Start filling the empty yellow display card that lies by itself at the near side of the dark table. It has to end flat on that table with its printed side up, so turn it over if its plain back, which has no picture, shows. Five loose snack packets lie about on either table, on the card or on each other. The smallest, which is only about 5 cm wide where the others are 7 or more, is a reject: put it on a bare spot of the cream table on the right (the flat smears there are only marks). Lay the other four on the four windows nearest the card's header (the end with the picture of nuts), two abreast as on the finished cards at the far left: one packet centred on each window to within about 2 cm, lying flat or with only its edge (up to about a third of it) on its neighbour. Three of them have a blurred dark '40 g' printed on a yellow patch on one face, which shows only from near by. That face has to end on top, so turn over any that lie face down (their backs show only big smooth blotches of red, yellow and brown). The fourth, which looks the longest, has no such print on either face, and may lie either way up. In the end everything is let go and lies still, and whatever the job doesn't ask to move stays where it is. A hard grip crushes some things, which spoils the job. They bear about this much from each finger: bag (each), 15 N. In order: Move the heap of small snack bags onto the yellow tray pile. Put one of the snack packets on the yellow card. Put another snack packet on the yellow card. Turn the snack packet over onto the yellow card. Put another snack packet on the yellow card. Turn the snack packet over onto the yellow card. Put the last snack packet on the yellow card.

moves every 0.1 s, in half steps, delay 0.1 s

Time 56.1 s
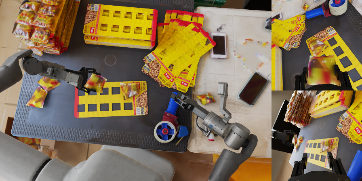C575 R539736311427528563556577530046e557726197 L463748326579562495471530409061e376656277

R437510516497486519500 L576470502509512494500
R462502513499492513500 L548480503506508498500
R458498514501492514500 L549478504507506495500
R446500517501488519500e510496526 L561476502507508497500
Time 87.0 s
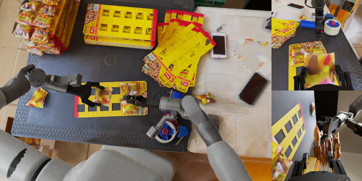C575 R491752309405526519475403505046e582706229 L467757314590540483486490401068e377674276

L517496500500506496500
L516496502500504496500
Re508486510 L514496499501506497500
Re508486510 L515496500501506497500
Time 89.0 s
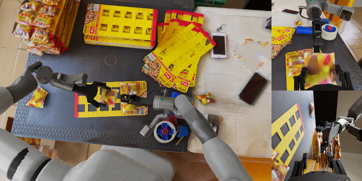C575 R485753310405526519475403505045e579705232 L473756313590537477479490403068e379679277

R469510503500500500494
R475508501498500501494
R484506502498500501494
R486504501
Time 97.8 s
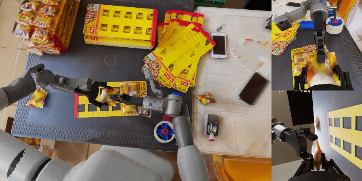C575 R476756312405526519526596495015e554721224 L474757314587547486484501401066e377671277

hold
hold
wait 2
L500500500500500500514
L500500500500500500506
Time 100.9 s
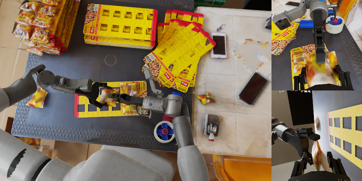C575 R476755312405526519526597496046e556721224 L474758314587547486484501401068e377673277

R556490489 L501508508501496504500
R565488485 L502514516501490508500
R549494489 L503510514500492506500
R549494489 L504518520500488511500
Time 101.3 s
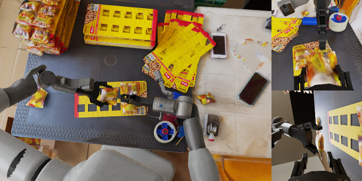C575 R487752310405525519525597495046e564719221 L474760315586550490488501401068e377673277

R554488485e560478489 L503526531498482516500
R551492488 L507518523498484511500
R523500493 L508518525501484513500
R503500497 L506522528501484514500
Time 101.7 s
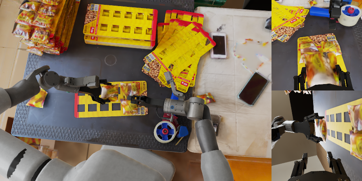C575 R496750309405526519526597495046e573716220 L474765321581559499499499400068e377673277

Re527480509 L508518525501486513500
Re535476512 L508508514500492506500
R504510494 L507506512500492504500
R500504496 L504510516500490506500
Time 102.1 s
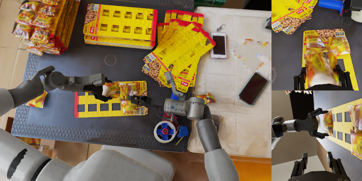C575 R496750308405526519526597496046e577713221 L475769324575566506508500400068e378675277

L505508513500492504500
Re532472515 L506508510500494504500
Re537468518 L505508513501494504500
R507508497 L505506513501494504500
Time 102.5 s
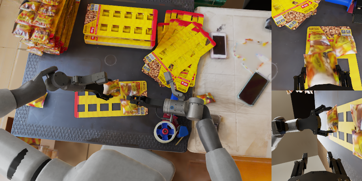C575 R495750308405525519525597495046e579712222 L475771327572569510514500401068e378677277

L504508511500492504500
L506502509
Re522478513 L505498502
Re520478512 L503498503
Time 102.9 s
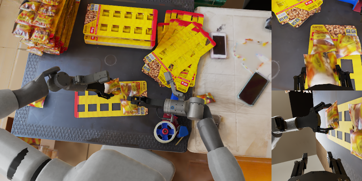C575 R495750308405526519525597496046e581710223 L475773328570571513518500402068e379679277

R504504499
hold
hold
hold
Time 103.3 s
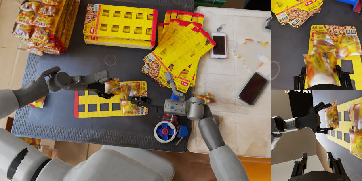C575 R496750308405526519526596496046e583708224 L476772329570570513518500402068e379679277

hold
hold
hold
hold
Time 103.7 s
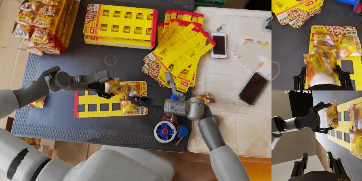C575 R496750308405526519526596495046e583707224 L476772329570570513518500402068e379679277

L502516499
L502528499
L503532497
L502518499
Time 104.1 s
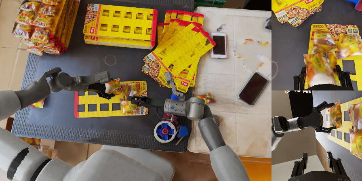C575 R496750308405526519526596495046e583707224 L476776329570570513518500402068e380682277

L502514499
L500516500
L501518497
L499510498
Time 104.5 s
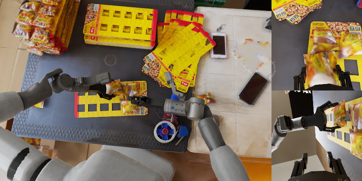C575 R496750308405526519526596495046e583707224 L476779329570570513518500402068e381684277

L499510498
L499514498
L499516498
L499512498
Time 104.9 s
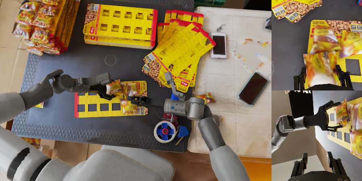C575 R496750308405526519526596495046e583707224 L476781329570570513518500402068e382686277

L499506496501502502514
L498506494501502502504
L498506494
L499504496
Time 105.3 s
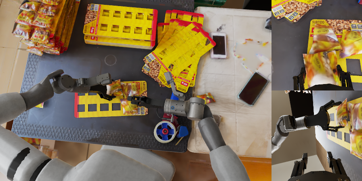C575 R496750308405526519526596495046e583707224 L476782329570570513518501402071e382687277

hold
hold
hold
hold
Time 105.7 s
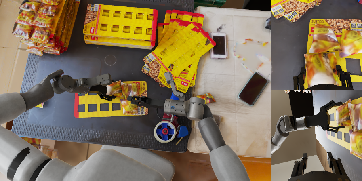C575 R496750308405526519526596495046e583707224 L476782329570570513517501402071e382687277

hold
hold
R528498495505502491527 L497470499
R555498493512504480527 L496440500
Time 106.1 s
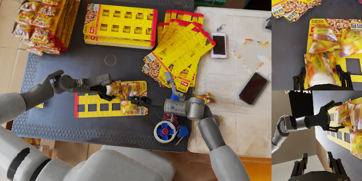C575 R497750308406527519527596496051e584707223 L476782328570571513517500402071e382685277

R570496492513506478517 L494426502
R569492490515506477500 L472446500499490503500
R571494489514506475500e552460462 L449468496499480503500
R565494492513504478500e546460469 L445482491497482503500
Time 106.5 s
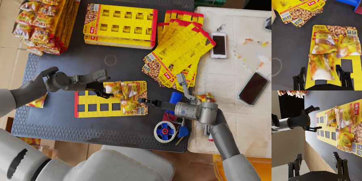C575 R510750306412539526542591503072e593702216 L472770329569571516523500403071e378674277

R565496490511504479500 L439492487497482503500
R565496490513504478500 L432496490497478503500
R567494489513504478500 L422506483496476506500
R541494495508504488500 L452504487498486505500
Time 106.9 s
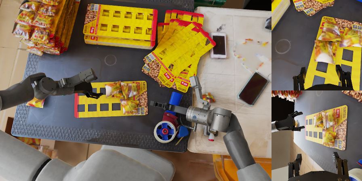C575 R523749304420550532555583510072e600695209 L460768328564572526538499408071e376659278

R542496497508504486500 L452504487495486504500
R553496492512504480500 L441500491496478501500
R567494491513506478500 L422504488496476506500
R541496495508504486500 L452504487497486503500
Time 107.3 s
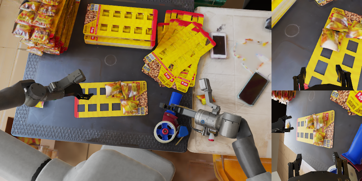C575 R534748303427557539565574514072e604691203 L448768327559574534551499414071e377649279

R541498495508504486500 L453502490497486503500
R555496491510504481500 L441500491497478503500
R569496490511506479500 L425502489496476506500
R541496495508504486500 L454504488496486501500
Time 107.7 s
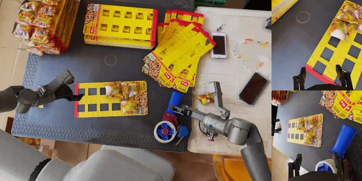C575 R544747301436562545574565516072e607686196 L436768325552575540562498422071e379643280

R540498493508502486500 L451502491497486503500
R555496491512504480500 L435500493497478503500
R569496490513506478500 L424502491497474503500
R539498491506502487500 L453502490497484503500
